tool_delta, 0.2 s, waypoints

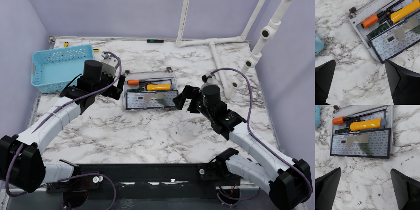R 146 803 469, -40 47 78, 88 45 17, 88. L -156 779 522, 32 57 75, 91 5 -42, 88. Camera 964, 4 87 48, 100 -4 0

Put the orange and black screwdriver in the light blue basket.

L529520566458488547488
